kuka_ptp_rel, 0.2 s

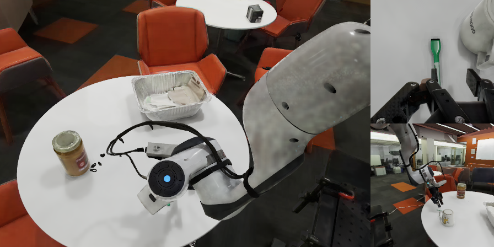R joints 27 52 -12 -105 -44 151 -58, 607 106 73, 20 -44 -87, -90 -44 2, 46. Camera 412 458 769, 31 -63 -71, -86 -51 7

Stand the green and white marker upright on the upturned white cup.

PTP_REL {A1 1.56, A2 0.28, A3 -1.59, A4 -0.14, A5 2.58, A6 0.65, A7 -1.78}
GRIP(46.3)
